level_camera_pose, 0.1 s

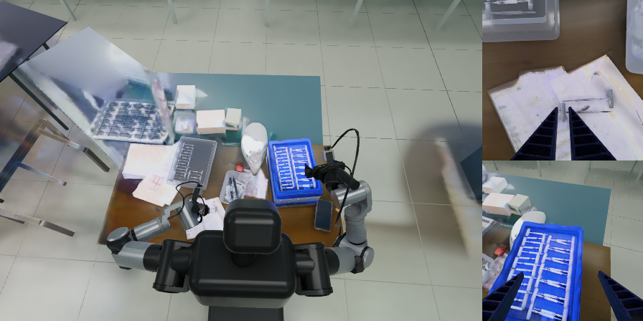R 320 1063 542, -20 57 80, 97 0 24, 103. L -227 1346 426, 7 90 42, 99 0 -17, 17. Camera 1381, -1 89 46, 100 1 0
R580766386480557580597500524103 L443836356507590542599500483017

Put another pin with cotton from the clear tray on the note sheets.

L443832369507590542599500483018
